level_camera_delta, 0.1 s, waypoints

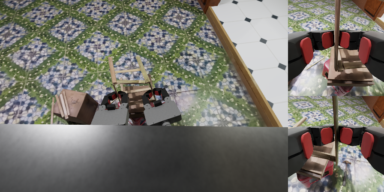R 60 798 420, -16 46 87, 95 -18 27, 2. L -164 793 399, 2 44 90, 100 -9 2, 2. Base. Camera 983, 0 90 43, 100 -1 0

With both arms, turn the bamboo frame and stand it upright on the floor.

R499500500500501501498 L500500500501501500498 B505481479
